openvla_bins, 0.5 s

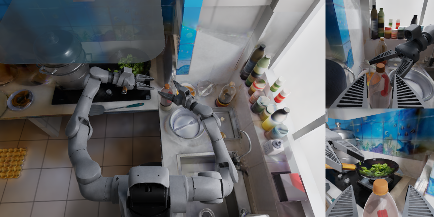R 27 -137 1293, -63 -51 59, 76 -57 32, 119. L -68 -155 1244, 93 10 36, 9 88 -47, 58. Camera 1322, 2 -48 -88

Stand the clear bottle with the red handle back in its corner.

128 126 123 127 131 130 255 129 129 127 127 128 129 128
